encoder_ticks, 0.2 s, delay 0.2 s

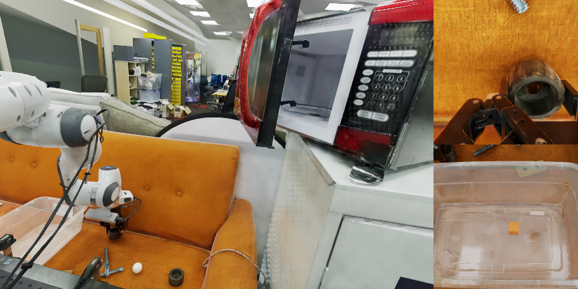R joints 13 88 1 -72 -1 160 11, 592 140 18, 0 0 -100, -2 100 0, 60. Camera -123 -446 790, 93 17 -33, 20 -98 8
2194,3052,2057,1225,2037,3873,2174,60

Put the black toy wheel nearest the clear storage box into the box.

2234,2812,2052,957,2044,3899,2212,20
